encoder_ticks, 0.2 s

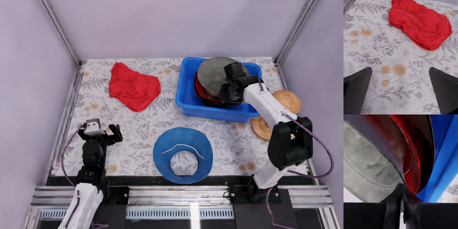R joints 15 95 77 -47 10 110, 395 -192 165, 46 -6 -89, -88 12 -46, 1. L joints -7 21 0 13 -9 -10, 259 308 128, 99 7 -14, 9 -98 15, 92. Camera -186 16 976, 51 1 -86, 0 -100 -2
2223,3133,2926,1512,2163,3300,1,1971,2290,2048,2192,1943,1930,92

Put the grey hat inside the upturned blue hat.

2227,3120,3020,1416,2163,3302,0,1971,2290,2048,2192,1943,1930,92
